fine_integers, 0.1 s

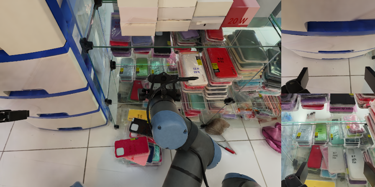R 492 -89 381, 77 -2 -64, -3 -100 0, 88. L 368 393 426, 47 0 -88, 3 -100 2, 88. Camera 162 -19 916, 50 -1 -87, -1 -100 0
49233,-8871,38084,28319,-349,13229,8760,36794,39344,42603,30408,515,7527,8757

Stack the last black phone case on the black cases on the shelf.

43241,-8075,35506,28822,1934,13621,8759,36796,39345,42605,30407,515,7527,8760
